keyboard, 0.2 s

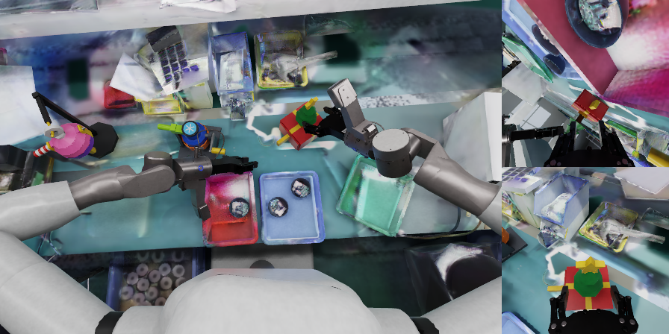R 159 701 336, -44 65 62, 82 0 58, 70. L -32 745 220, 75 60 27, -64 58 49, 35. Camera 855, -3 96 27, 100 4 0

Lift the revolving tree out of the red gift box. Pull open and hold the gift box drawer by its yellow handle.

L> d9 f1 w6 i2 e2 j2 x1
